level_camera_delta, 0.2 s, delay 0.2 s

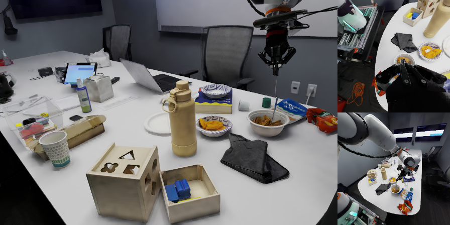R 367 254 804, -19 79 -58, -81 21 54, 4. Camera 491, -4 43 90, 100 9 0

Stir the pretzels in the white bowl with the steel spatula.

R444500495502500500496
